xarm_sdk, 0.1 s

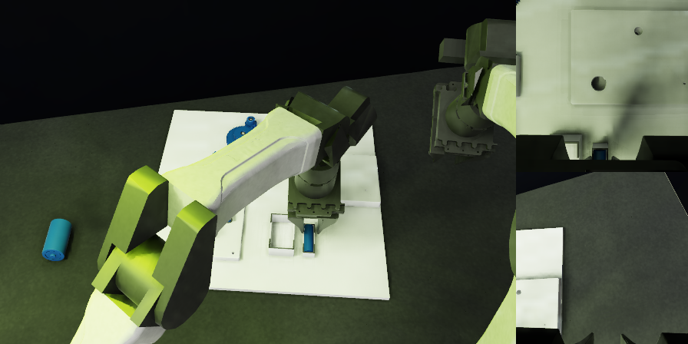R 369 -374 109, 54 -18 -83, -32 -95 0, 30. L 335 -156 31, 31 -10 -95, -26 -97 1, 22. Camera -131 12 717, 65 -12 -75, -19 -98 0
right.set_servo_cartesian([368.6, -374.2, 108.7, -179.8, -34.4, -19.0])
right.set_gripper_position(348)
left.set_servo_cartesian([334.9, -156.4, 30.8, 179.2, -19.0, -14.5])
left.set_gripper_position(249)

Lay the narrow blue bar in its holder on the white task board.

right.set_gripper_position(345)
left.set_servo_cartesian([329.9, -152.4, 35.4, 179.9, -17.8, -14.7])
left.set_gripper_position(254)
